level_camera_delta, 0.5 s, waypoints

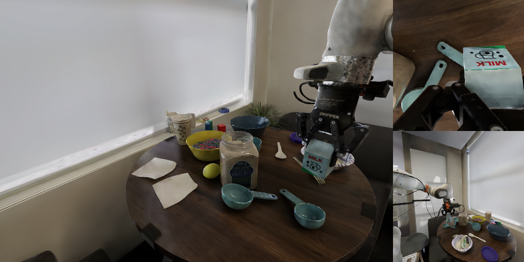R 267 254 398, -14 99 -7, 58 2 -82, 52. Camera 393, -3 38 92, 100 8 0

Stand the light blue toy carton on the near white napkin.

R350456498496542500461
